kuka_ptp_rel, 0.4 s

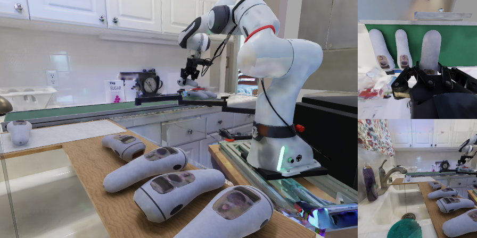R joints -85 46 0 -62 10 119 -25, 105 -809 152, 16 -18 -97, 89 45 6, 59. Camera 400 591 237, -16 -96 -22, -99 17 0

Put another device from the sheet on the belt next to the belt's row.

PTP_REL {A1 0.16, A2 3.76, A3 0.18, A4 -0.56, A5 0.29, A6 4.61, A7 -0.47}
GRIP(19.4)
